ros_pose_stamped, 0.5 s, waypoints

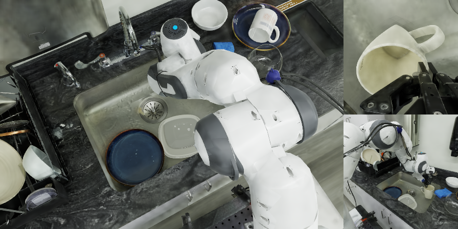R 684 -98 -26, 16 -13 -98, 39 92 -6, 6. Camera 154 196 999, 34 -17 -92, -45 -89 0
pose: {position: {x: 0.6843, y: -0.0979, z: -0.0258}, orientation: {x: 0.194, y: 0.976, z: -0.047, w: 0.092}}
gripper: {position: 0.0065}

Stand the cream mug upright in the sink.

pose: {position: {x: 0.6881, y: -0.0960, z: -0.0546}, orientation: {x: 0.194, y: 0.977, z: -0.045, w: 0.082}}
gripper: {position: 0.0000}
